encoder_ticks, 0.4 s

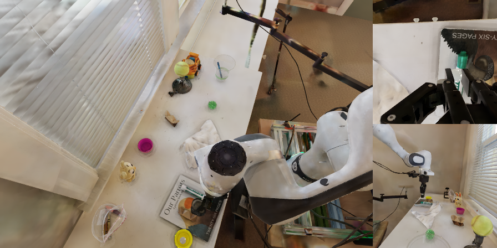R joints 10 -17 9 -141 4 124 36, 412 147 85, -2 1 -100, 32 95 0, 19. Camera 486 267 799, 3 -45 -89, -100 -8 1
2165,1853,2146,443,2090,3460,2455,19

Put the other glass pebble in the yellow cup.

2179,1960,2189,542,2074,3473,2541,0
